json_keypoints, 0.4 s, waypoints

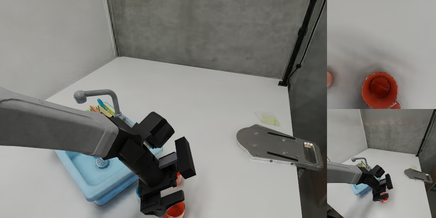R 438 -232 79, 20 -43 -88, -89 -45 2, 74. Camera 192 -371 565, 74 35 -58, 40 -92 -4
{"arm": {"points": [414.1, -180.7, 184.8, 480.1, -210.8, 78.2, 396.1, -253.1, 79.6]}}

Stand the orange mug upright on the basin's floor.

{"arm": {"points": [420.6, -192.0, 179.4, 487.8, -222.9, 73.9, 402.9, -262.8, 73.3]}}
